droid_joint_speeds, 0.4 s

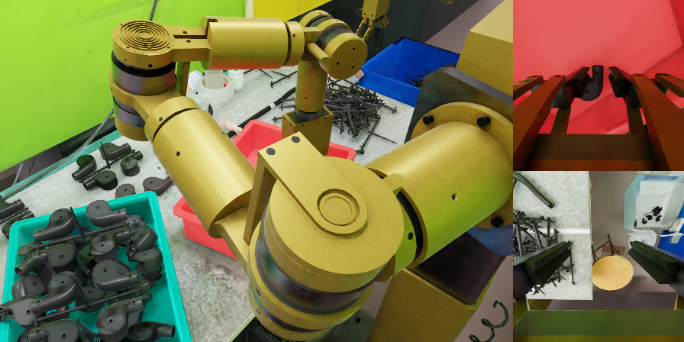R joints -35 37 74 -96 67 135 34, 424 -459 83, -2 1 -100, 2 -100 -1, 91. L joints -12 88 8 -106 -100 80 -94, 248 113 29, 0 0 -100, -40 -92 0, 34. Camera -78 635 670, 48 -56 -67, -76 -65 1

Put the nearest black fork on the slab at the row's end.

[0.00, 0.00, 0.00, 0.00, 0.00, 0.00, 0.00, 0.00, 0.03, 0.00, 0.01, 0.00, 0.03, 0.00, -0.01, 0.62]
